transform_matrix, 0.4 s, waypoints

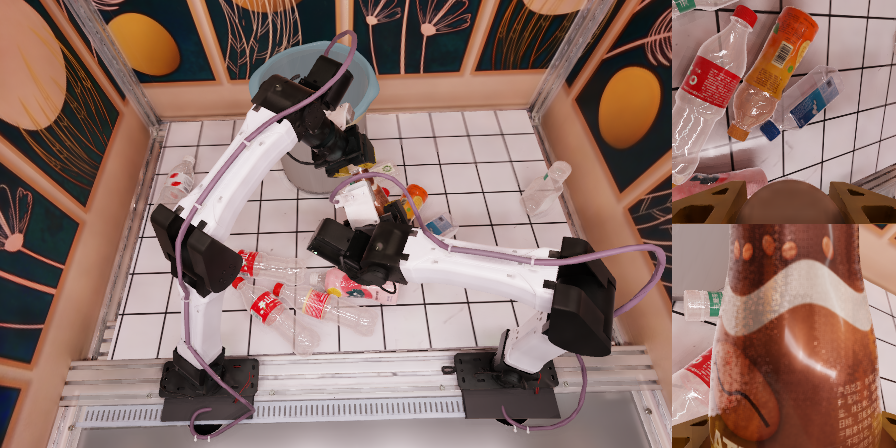R 278 -51 206, 86 -20 -47, 6 -87 49, 55. L 348 -14 264, 12 -51 -85, -1 -86 51, 35. Camera -107 26 855, 49 1 -87, -2 -100 -2
right matrix: 0.513 0.064 0.856 0.278 0.449 -0.870 -0.204 -0.051 0.732 0.489 -0.475 0.206; gripper: 0.055
left matrix: 0.992 -0.009 0.123 0.348 0.055 -0.860 -0.508 -0.014 0.110 0.510 -0.853 0.264; gripper: 0.035

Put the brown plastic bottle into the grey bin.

right matrix: 0.514 0.067 0.855 0.278 0.450 -0.870 -0.202 -0.051 0.731 0.488 -0.477 0.206; gripper: 0.082
left matrix: 0.992 -0.010 0.124 0.347 0.056 -0.856 -0.514 -0.014 0.111 0.517 -0.849 0.266; gripper: 0.027
